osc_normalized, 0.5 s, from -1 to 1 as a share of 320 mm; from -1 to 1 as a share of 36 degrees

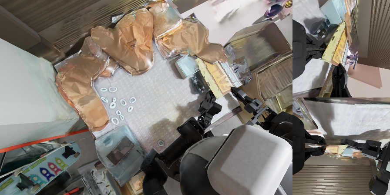R 171 -386 69, 94 13 -32, 31 4 95, 6. L 215 -299 27, 45 -79 -43, -87 -50 1, 0. Camera 303 114 1021, 9 -5 -99, -52 -85 -1

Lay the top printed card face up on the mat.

[-0.043, -0.001, 0.003, 0.011, -0.024, 0.004, 1.00, 0.005, 0.000, 0.001, -0.003, 0.000, 0.006, 1.00]
